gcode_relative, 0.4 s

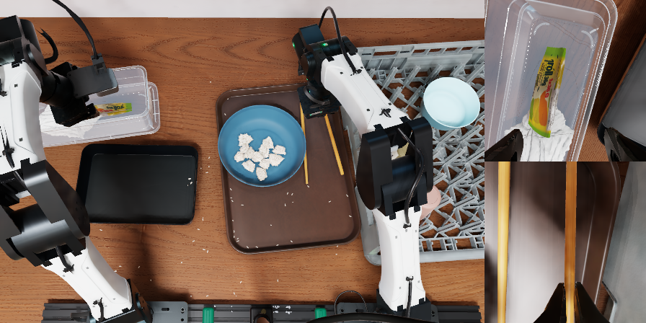R 458 -151 62, 8 -21 -97, 18 -96 23, 5. L 418 356 171, 27 -18 -95, -91 -38 -18, 53. Camera 26 39 914, 34 0 -94, 0 -100 0

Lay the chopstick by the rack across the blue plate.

T1 G91 G1 X-25.5 Y67.3 Z10.2 A0.9 B0.0 C-4.2 S0.0
T2 G91 G1 X-53.3 Y-34.6 Z9.9 A-16.2 B-4.1 C23.8 S52.1
